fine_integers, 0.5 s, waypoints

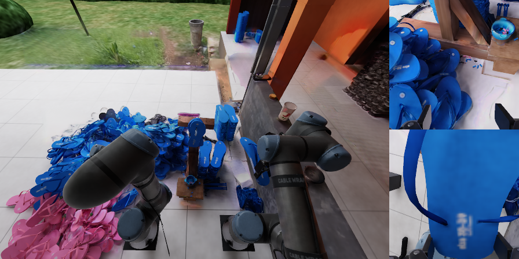R 173 -318 568, -21 25 -94, 23 -93 -30, 72. L 377 314 288, 23 -58 -78, -96 -28 -7, 76. Camera -112 -6 1205, 65 -1 -76, 1 -100 2
17339,-31800,56822,-28212,-3720,2548,7203,37658,31393,28798,21211,-16348,8041,7615

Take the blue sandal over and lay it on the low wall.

4226,-46692,59996,-30468,-951,4084,3139,43132,37712,22753,24353,-20456,10165,4247
